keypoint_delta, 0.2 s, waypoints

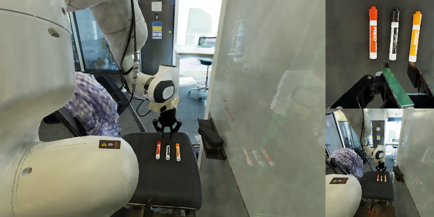R 27 478 641, 1 100 1, 100 -1 -3, 31. Camera 583, 1 45 89, 100 -1 0

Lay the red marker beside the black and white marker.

R499497498494500499503500498
